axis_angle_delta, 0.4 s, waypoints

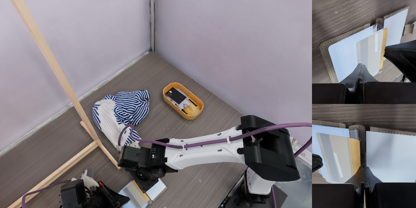R 270 -58 23, 20 25 -95, -7 -96 -27, 0. L 287 9 31, 7 -67 -74, -7 -74 66, 0. Camera 148 6 759, 38 -39 -84, -71 -70 0

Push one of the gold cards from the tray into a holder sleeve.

right position: 0.4 0.4 0.2; rotation: 0.88 -0.46 -0.14 0.9
left position: -0.3 0.4 -0.6; rotation: 0.98 0.20 0.03 2.9; gripper: 0.0
